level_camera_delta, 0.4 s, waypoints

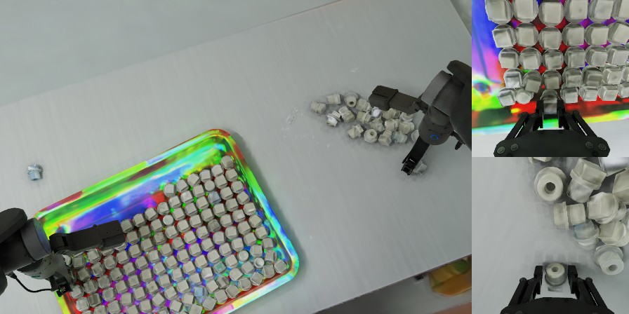R 367 1143 418, 3 100 -8, 65 5 76, 33. L -315 1107 179, 1 100 0, 40 0 -92, 17. Camera 1162, 0 94 35, 100 0 0

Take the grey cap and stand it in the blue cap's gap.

R500501500500500500499 L500508501500500500483
